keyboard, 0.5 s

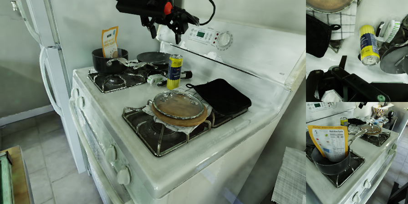R 50 121 577, 26 87 41, -82 -2 57, 88. Camera 353, 3 53 85, 100 -5 0

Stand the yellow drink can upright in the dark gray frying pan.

> d16 r4 w19 i1 l2
